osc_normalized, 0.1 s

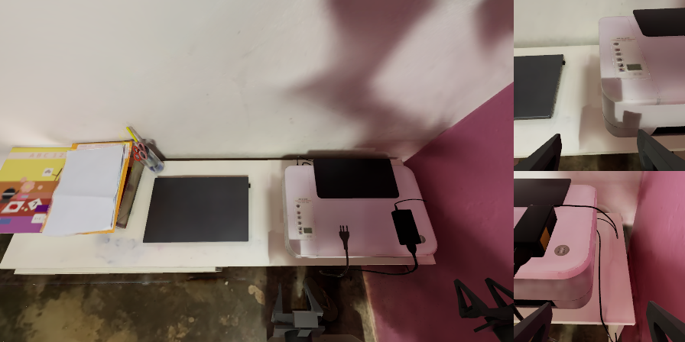R 461 -238 198, 91 2 -41, 1 -100 -2, 75. L 461 211 200, 92 -3 -40, -4 -100 -1, 60. Camera 493 300 804, 43 -1 -90, -2 -100 0

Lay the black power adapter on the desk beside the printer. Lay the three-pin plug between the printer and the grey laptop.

[0.072, 0.078, 0.021, 0.003, 0.025, 0.007, -0.67, 0.068, -0.111, 0.008, -0.007, 0.027, -0.002, -0.37]
